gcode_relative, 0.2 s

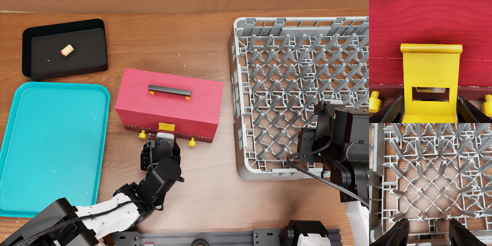R 237 -265 215, 55 -3 -83, -6 -100 0, 32. L 272 80 77, 87 -14 -48, -16 -99 0, 43. Camera 32 36 907, 33 -1 -94, -2 -100 1

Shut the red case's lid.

T1 G91 G1 X0.0 Y0.0 Z0.0 A0.0 B0.0 C0.0 S32.7
T2 G91 G1 X9.0 Y-3.8 Z-2.9 A0.1 B0.2 C-0.6 S38.7
